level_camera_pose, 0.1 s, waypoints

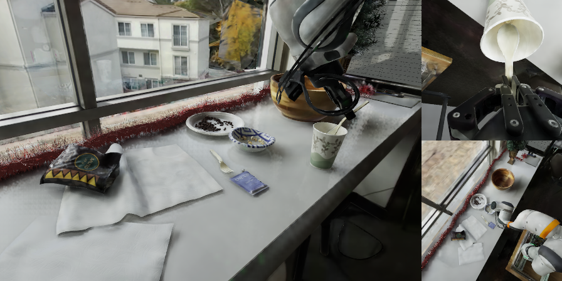R 369 222 620, 64 77 -2, 7 -3 100, 10. Camera 384, 2 45 89, 100 -3 0
R592555405564577498507497600010

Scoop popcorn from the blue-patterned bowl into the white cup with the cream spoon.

R589556406575566496507498600000
